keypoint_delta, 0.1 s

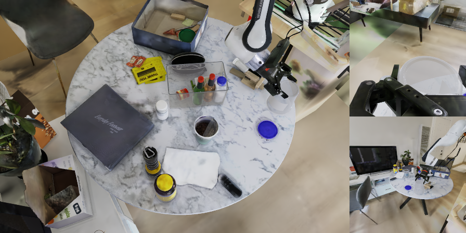R 478 951 604, 77 39 -50, -54 0 -84, 87. Camera 1094, 0 89 45, 100 0 0

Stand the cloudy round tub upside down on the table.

R500500500503500504497500496
